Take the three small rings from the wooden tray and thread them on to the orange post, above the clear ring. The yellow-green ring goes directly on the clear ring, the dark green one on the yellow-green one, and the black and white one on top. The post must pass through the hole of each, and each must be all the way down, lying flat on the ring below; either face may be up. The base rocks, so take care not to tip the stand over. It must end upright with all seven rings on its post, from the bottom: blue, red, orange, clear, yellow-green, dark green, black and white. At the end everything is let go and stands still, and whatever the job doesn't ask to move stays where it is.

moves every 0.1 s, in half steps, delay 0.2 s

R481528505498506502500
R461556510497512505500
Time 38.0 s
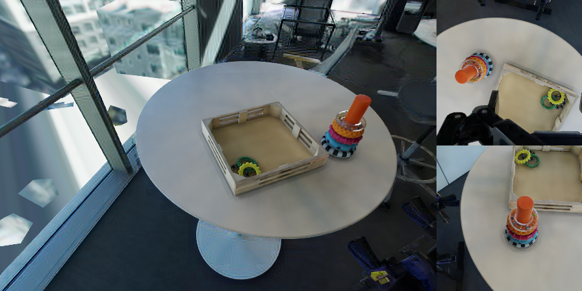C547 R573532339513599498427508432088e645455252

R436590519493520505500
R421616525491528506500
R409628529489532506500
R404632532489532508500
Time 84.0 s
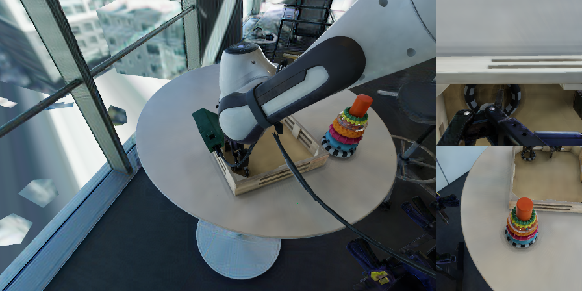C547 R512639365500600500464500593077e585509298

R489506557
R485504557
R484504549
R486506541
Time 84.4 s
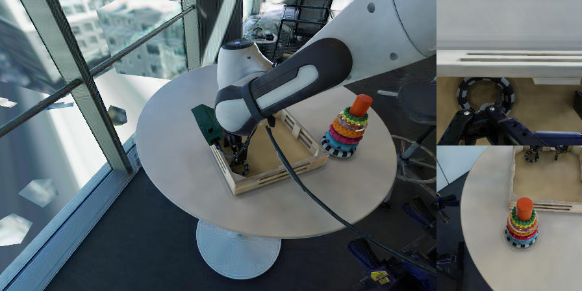C547 R511640372500600499463501593077e585514301

R488488524
R489470510501500496500
R488454500504500499500
R489444494506500501500
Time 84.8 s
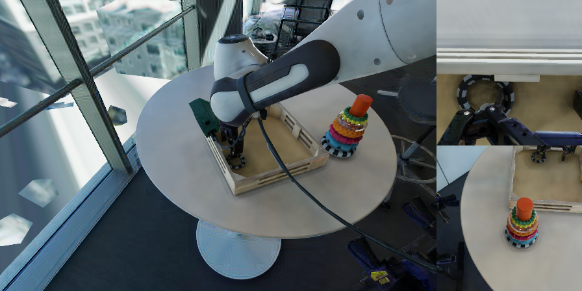C547 R508639377500600499463501593077e585519303

R503450469
R516458447504504497500
R533472428501504496500
R543478418501506496500
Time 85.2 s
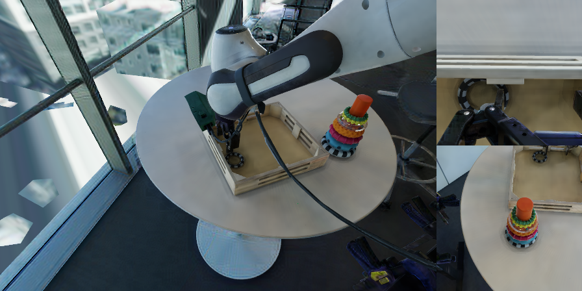C547 R505634377497600501463498593077e585516302

R546480424501506496500
R546480432501506496500
R546484446499506494500
R544490456497504492500
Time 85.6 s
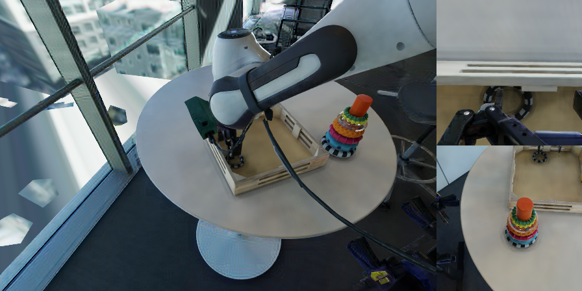C547 R507634368497600501462498593077e585509298

R538490470497504492500
R529490477499504494500
R523486482499504496500
R521484482
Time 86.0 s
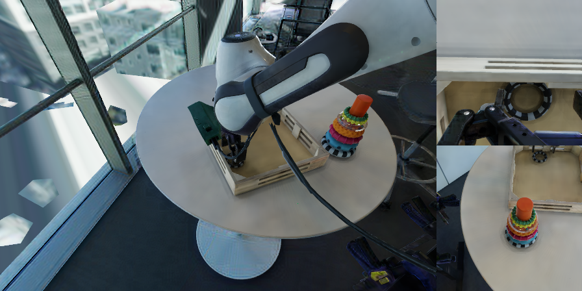C547 R510634365499600500462500593077e585506297

R519484483
R520484485
R518486485
R516490487
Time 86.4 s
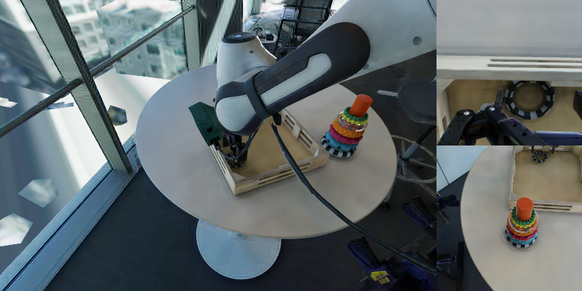C547 R510633364499600500463500593077e586505297

R513498492
R510502498
R505504503
R501506506
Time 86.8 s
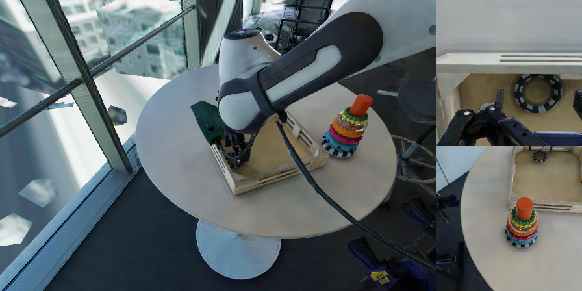C547 R512632362500600499464501593077e586502295

R497504507
R495502505
R495502505
R495502505
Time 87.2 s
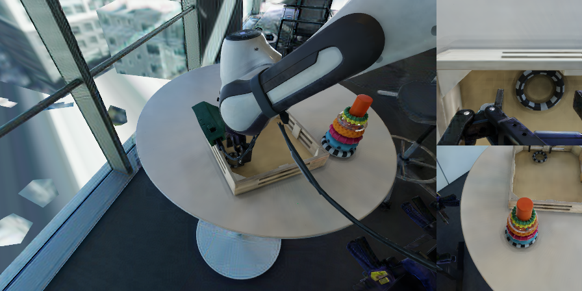C547 R513632362500600500464500593077e586502295

R495502505
R495502505
R495502505
R495502505
R496504503
R498506502
R498506502
R500506502
hold
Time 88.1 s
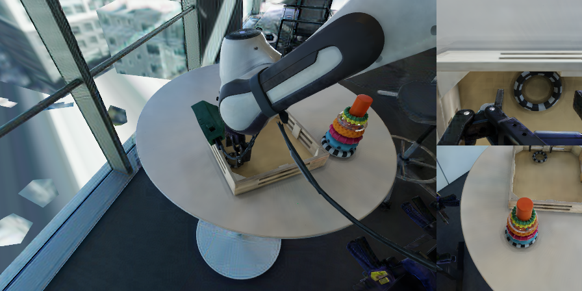C547 R512632363500600500464500593077e586502295

hold
hold
hold
hold
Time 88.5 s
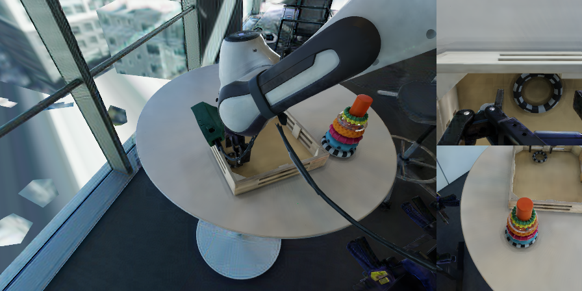C547 R512633363500600500464500593077e586504296

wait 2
R503518508
R503536516500500502500
R502546514
R500548512
R497532507
R496514503500498502500
R494500501
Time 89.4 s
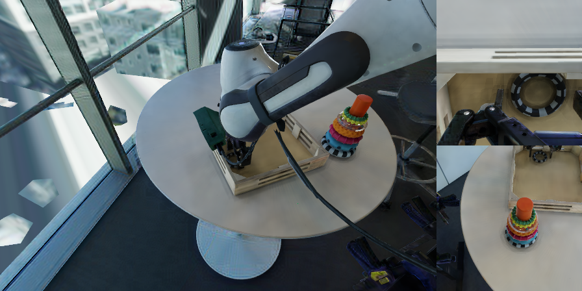C547 R514639364501600500465500594077e585506297

R494496501
R496496501
hold
hold
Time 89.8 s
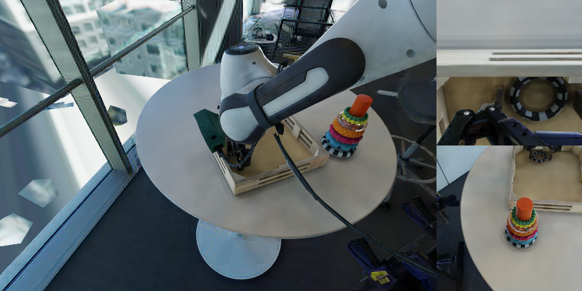C547 R514639364501600500465500594077e585507297

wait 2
R498498500498500502460
R498498498498500502460
R498498498498500502460
R498500498498500500460
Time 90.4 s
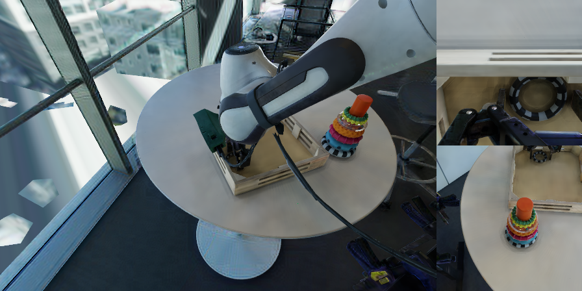C547 R513639364501600500464500593065e585507297

R499502496498500500460
R499502496498500500460
R499502496498500500460
hold
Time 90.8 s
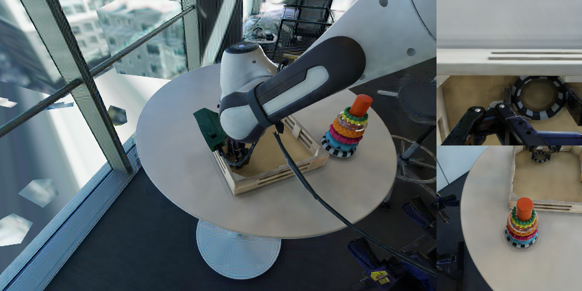C547 R513639365500600500464500593062e585507297

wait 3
R507482493
R515462490498498498490
R516428487
R520398487
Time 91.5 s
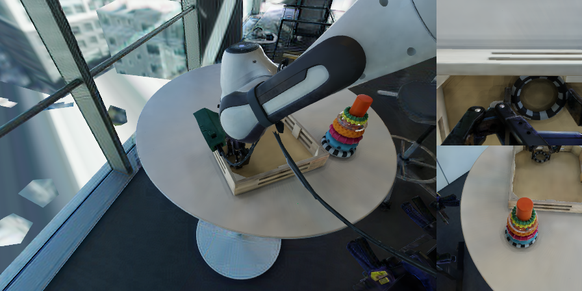C547 R513638365500600500464500593062e585506297

R535372490
R550360494
R587368512504500497490
R618384527506502499490
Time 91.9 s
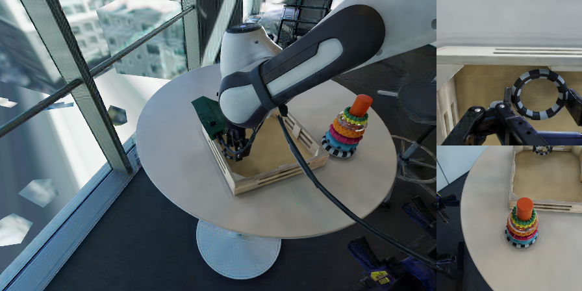C547 R513625365499600499463500593062e589499295

R649402528
R664416522
R667422515
R664422510
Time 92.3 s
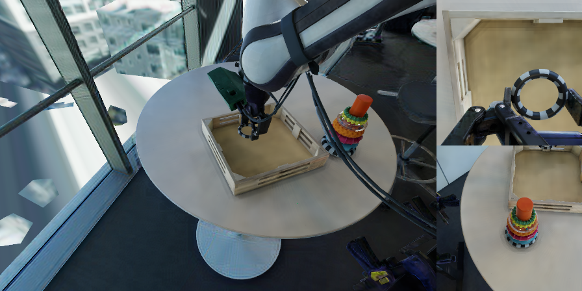C547 R528610371499600500464499593062e597486293

R663422504
R662422502502498498490
R664424498
R665426495497498496490
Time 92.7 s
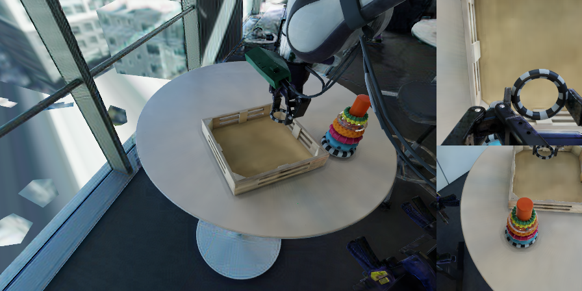C547 R549600375499600500464500593062e609475291

R665428495
R662426498
R657440507502500500490
R652452514504500501490
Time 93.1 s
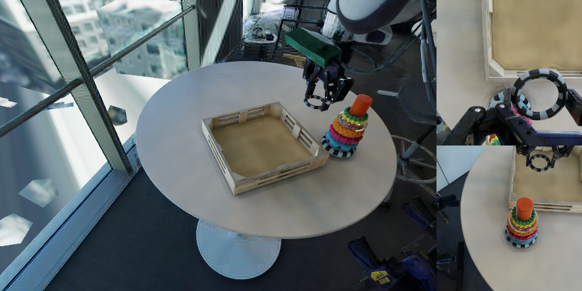C547 R571591378499600498464501593062e620467287

R642474513
R630492513506500499490
R602510506
R577522500504502497490
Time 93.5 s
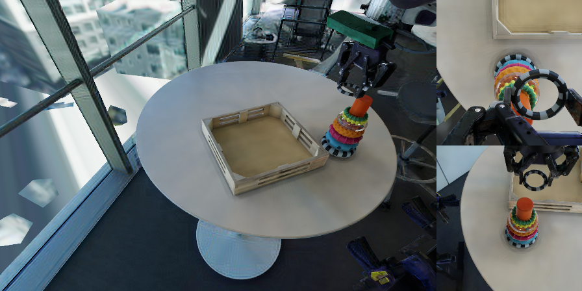C547 R592586382497600499464500593062e628463285

R545518491
R522508486501498496490
R511500490
R507496493
